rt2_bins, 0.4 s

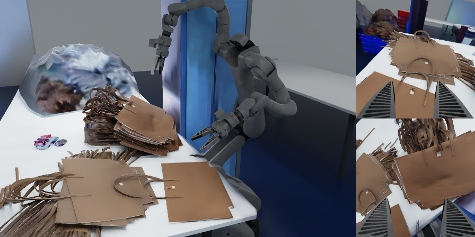R 461 -223 506, 28 1 -96, -62 -76 -19, 119. L 415 345 248, 86 -3 -50, 6 -98 16, 94. Camera 1016 1682 920, -32 -88 -34, -94 35 0

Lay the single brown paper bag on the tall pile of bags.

0 128 128 128 128 128 128 2 148 162 107 144 144 118 86
